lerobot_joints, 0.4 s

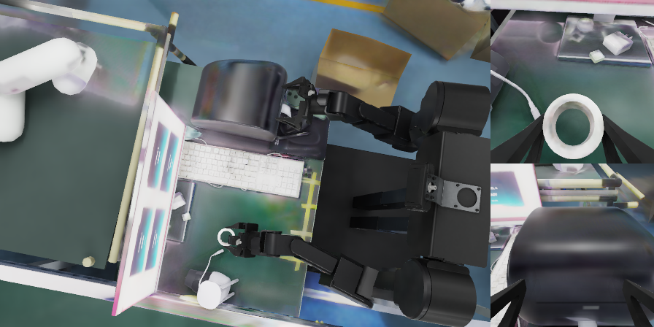R joints 9 5 -4 -130 -7 -1 53, 373 -233 203, 92 0 -38, -1 -100 -2, 99. L joints 3 -7 -16 100 4 22 -46, 460 192 72, 82 8 -56, 10 -100 1, 55. Camera 424 126 1260, 2 -15 -99, -98 -19 1
{"right_j1.pos": 9.3, "right_j2.pos": 5.2, "right_j3.pos": -4.1, "right_j4.pos": -129.5, "right_j5.pos": -7.4, "right_j6.pos": -1.1, "right_j7.pos": 53.1, "right_grip.pos": 99, "left_j1.pos": 3.2, "left_j2.pos": -7.3, "left_j3.pos": -15.7, "left_j4.pos": 100.1, "left_j5.pos": 3.9, "left_j6.pos": 21.7, "left_j7.pos": -46.2, "left_grip.pos": 55}

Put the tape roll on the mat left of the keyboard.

{"right_j1.pos": 9.3, "right_j2.pos": 5.2, "right_j3.pos": -4.1, "right_j4.pos": -129.5, "right_j5.pos": -7.4, "right_j6.pos": -1.1, "right_j7.pos": 53.1, "right_grip.pos": 99, "left_j1.pos": -5.1, "left_j2.pos": -11.9, "left_j3.pos": -15.0, "left_j4.pos": 105.8, "left_j5.pos": 7.7, "left_j6.pos": 18.7, "left_j7.pos": -42.9, "left_grip.pos": 13}
